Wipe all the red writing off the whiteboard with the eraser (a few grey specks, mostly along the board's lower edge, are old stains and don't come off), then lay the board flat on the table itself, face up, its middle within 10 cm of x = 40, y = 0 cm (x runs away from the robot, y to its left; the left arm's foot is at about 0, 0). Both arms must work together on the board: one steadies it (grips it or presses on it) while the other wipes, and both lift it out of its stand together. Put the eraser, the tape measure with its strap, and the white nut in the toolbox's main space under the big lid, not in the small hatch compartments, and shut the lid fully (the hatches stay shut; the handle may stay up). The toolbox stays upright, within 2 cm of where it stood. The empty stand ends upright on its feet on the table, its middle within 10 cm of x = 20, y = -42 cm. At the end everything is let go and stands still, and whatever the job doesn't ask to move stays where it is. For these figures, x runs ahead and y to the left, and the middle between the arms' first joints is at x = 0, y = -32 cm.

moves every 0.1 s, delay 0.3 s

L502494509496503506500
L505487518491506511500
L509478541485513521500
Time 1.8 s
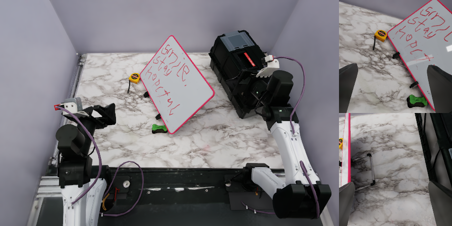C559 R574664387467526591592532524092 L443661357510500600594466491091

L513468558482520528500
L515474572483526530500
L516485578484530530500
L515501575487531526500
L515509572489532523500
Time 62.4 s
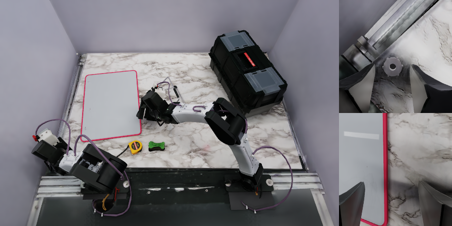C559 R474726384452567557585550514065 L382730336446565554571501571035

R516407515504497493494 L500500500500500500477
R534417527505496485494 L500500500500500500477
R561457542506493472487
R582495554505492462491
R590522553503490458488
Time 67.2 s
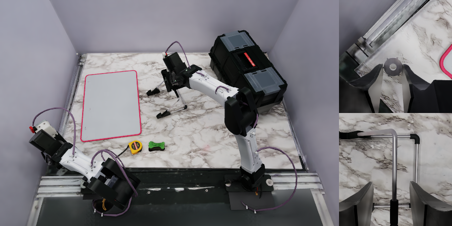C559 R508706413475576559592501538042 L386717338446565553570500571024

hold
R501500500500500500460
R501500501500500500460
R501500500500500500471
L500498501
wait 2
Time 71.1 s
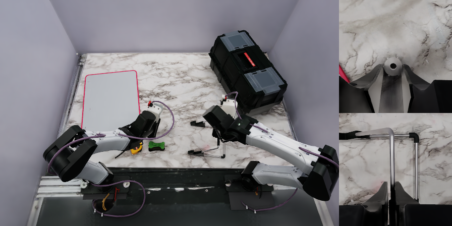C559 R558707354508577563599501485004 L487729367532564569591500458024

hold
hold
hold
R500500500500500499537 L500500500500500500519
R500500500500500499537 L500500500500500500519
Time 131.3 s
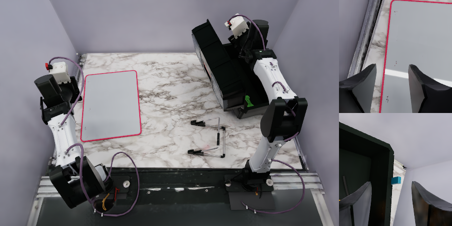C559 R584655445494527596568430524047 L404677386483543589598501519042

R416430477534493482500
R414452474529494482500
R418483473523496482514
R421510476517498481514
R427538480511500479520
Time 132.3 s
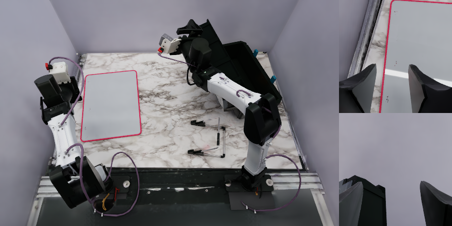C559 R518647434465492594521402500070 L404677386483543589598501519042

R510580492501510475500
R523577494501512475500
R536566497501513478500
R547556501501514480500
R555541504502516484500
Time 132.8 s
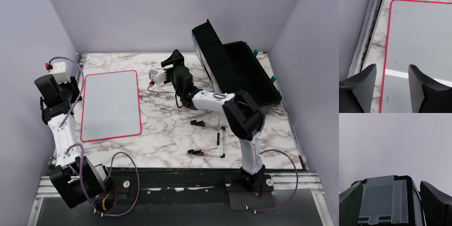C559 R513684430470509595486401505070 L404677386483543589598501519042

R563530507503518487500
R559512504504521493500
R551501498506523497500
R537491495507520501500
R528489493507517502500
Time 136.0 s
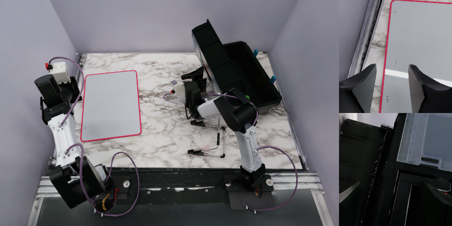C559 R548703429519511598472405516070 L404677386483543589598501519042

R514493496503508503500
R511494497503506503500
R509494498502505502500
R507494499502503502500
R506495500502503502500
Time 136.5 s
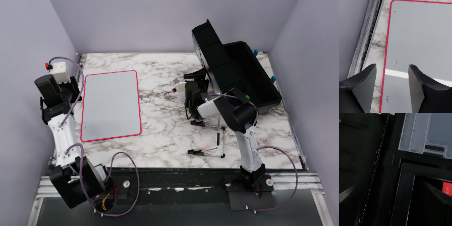C559 R551702427526509596475405516070 L404677386483543589598501519042

R505495500502502502500
R506495500502502502500
R505495500
R504496501
R503496500
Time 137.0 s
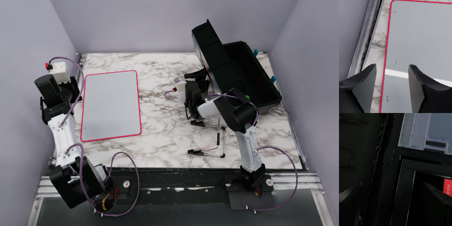C559 R551702427528509596476404516070 L404677386483543589598501519042

R502496500
R501497500
R501497500
R501497500
R501497500
R501497500
R501497501
R500497501
R500497501
R500497500
R500497500
R500497500500500500460
R500497500500500500460
R500498500500500500460
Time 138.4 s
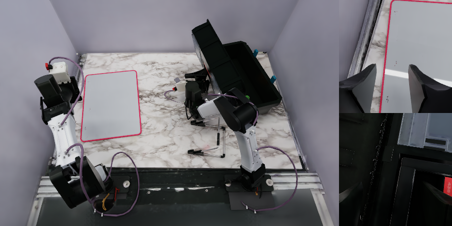C559 R552701427528508596477404515070 L404677386483543589598501519042

R501501500499501498460
R501501500499501498460
R501501500499501498460
hold
hold
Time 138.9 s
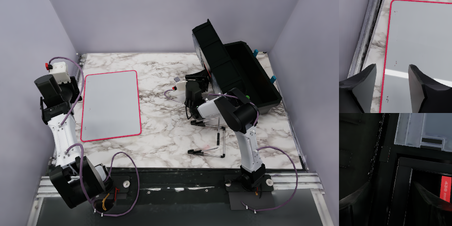C559 R552700427528507596478403514048 L404677386483543589598501519042

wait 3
R501499500501500503490
R502496500503500506490
R503493500506500511490
R503490500508500515490
R504486500510500519509
R505483500511500522500
R506479500510500526490
R507475500509500527490
R511466502506499536490
R516461503503499544490
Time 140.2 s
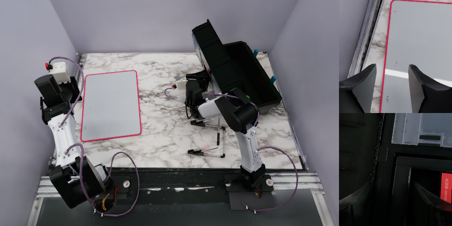C559 R552700427527507596489401511047 L404677386483543589598501519042

R521460505499499549490
R524460507496500552490
R524465510494500553490
R522469511493499553490
R521475510492498552490
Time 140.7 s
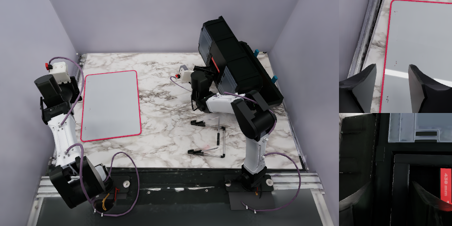C559 R558691427522522595527405515044 L404677386483543589598501519042

R520479509491497552490
R520485510491497552490
R520490510490496552490
R518496509489496551490
R515501509488495549490
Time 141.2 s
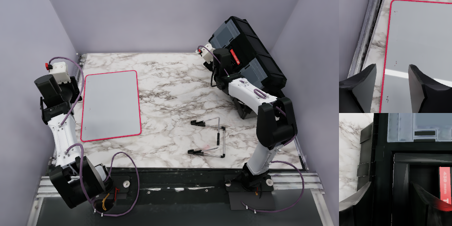C559 R571682431506541591573436524044 L404677386483543589598501519042

R509505508488494544490
R503507509489494539490
R494508508492493530490
R489507507494493523490
R484505505497493516490
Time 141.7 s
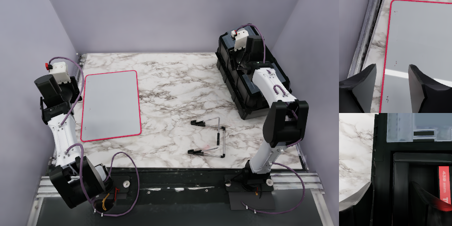C559 R584681433484550585595484527044 L404677386483543589598501519042

R483505505497494511490
R482504504498495509490
R482504505498495508490
R482504505498495508490
R482504505498494508490
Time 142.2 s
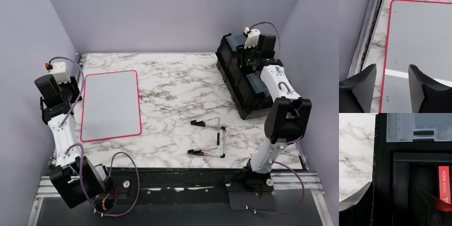C559 R587682434478550584596497527043 L404677386483543589598501519042

R482504504499494507490
R483503503500494505490
R485502502500494504490
R487502501501494502490
R489502501501495501490
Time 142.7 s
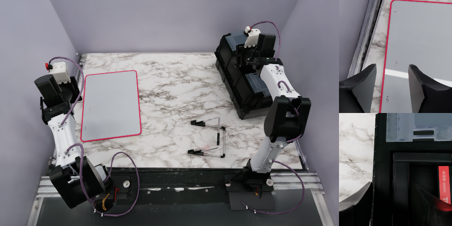C559 R586682434476551583596503526043 L404677386483543589598501519042

R492501500501496500490
R494501500501497499490
R495501500
R497501500
hold
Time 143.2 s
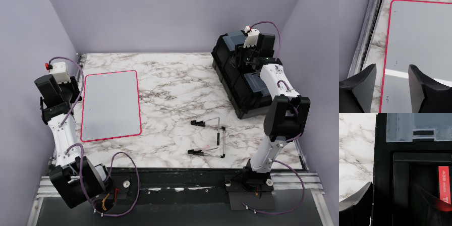C559 R584683435471550582595507529043 L404677386483543589598501519042

hold
R502501500
R503501500
R503501500
R503501500
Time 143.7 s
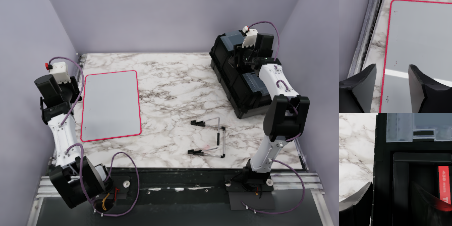C559 R582682435470549582595506531043 L404677386483543589598501519042

R503501500
R502501500
R502501500
R502501500
R502501500500500499525
R503501500500501499525
R502500499500501500521
R504499500499503502500
R507499499498504502500
R507499499498504502500
R507499499498504502500
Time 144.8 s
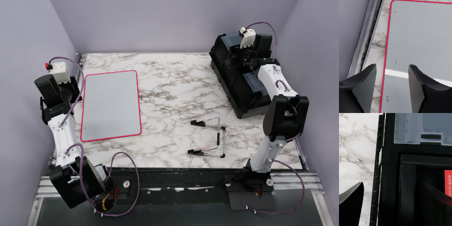C559 R581683435469549581594503535067 L404677386483543589598501519042

R506499499498504502500
R505499499499503502500
R505499499499503501500
R505498500
R504498500
R502498500
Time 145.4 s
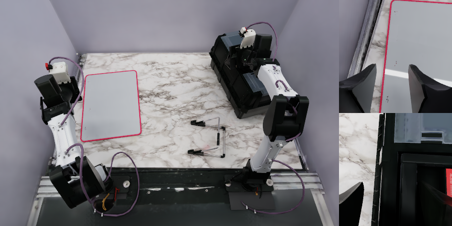C559 R581683435469549581594505533067 L404677386483543589598501519042

R501497501
R500496501
R500496501
R500496501
R500496501
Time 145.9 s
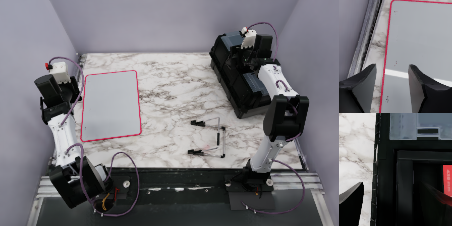C559 R582684434470550581595505531067 L404677386483543589598501519042

R500496501
R500496501
R500496501
R500497501
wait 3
R501493500501502497500
R503487501502505494500
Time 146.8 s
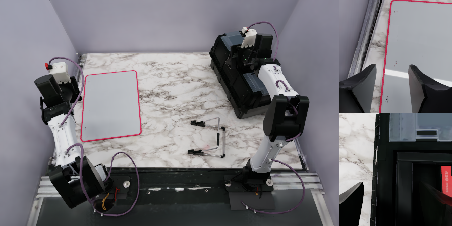C559 R582683435471550582595505531067 L404677386483543589598501519042

R503473499502505495500
R503462495502503496500
R494448489
R488440484500499498500
R461458475497496498500
R434480469495492499500
R413509460491490499500
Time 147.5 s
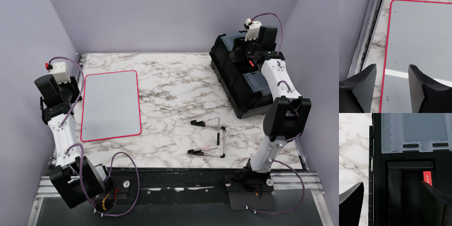C559 R584669436477548585597501526067 L404677386483543589598501519042

R408523458490490500500
R417530454490493499500
R424530451491495499500
R430526448493495498500
R433522445495495498500
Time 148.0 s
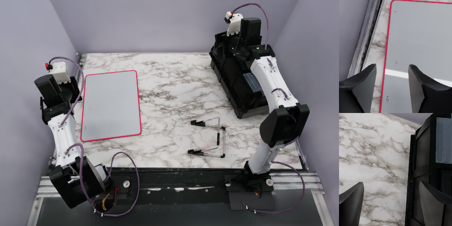C559 R554662424465550579591500541067 L404677386483543589598501519042

R443520446496496498500
R451518449497497499500
R464516459498499499500
R473514467499500499500
R482512476
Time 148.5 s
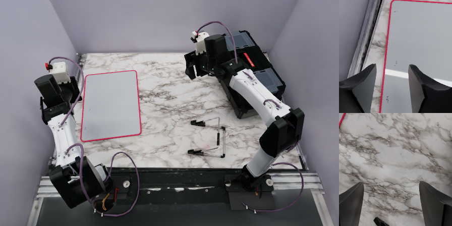C559 R527669403457556571586501552067 L404677386483543589598501519042

R488511481500501500500
R493509488
R497507493
R498506496
R498506496
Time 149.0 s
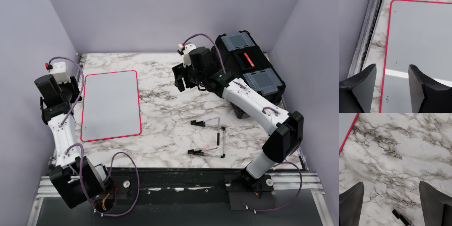C559 R519671394456558569584500554067 L404677386483543589598501519042

R498507495
R498507495
R498506495
R498503498
R499500500
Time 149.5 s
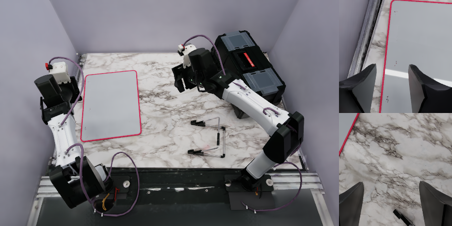C559 R519672394457557569585500553067 L404677386483543589598501519042

hold
hold
hold
hold
hold
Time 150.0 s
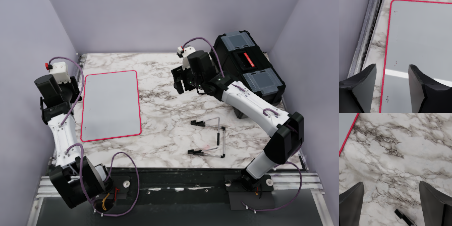C559 R518672393457557570585500553067 L404677386483543589598501519042

hold
hold
hold
hold
hold
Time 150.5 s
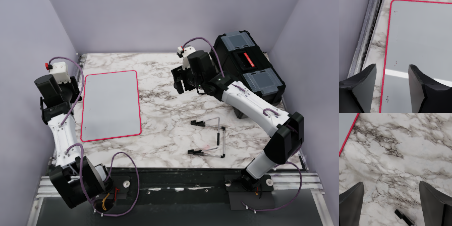C559 R518672393457557570585500552067 L404677386483543589598501519042

hold
hold
hold
hold
hold
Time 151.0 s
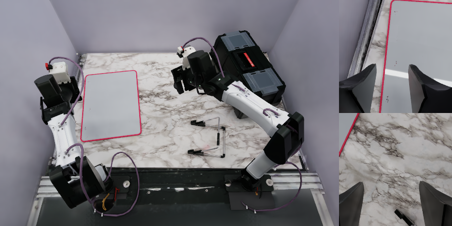C559 R518672393457557570585500552067 L404677386483543589598501519042

done
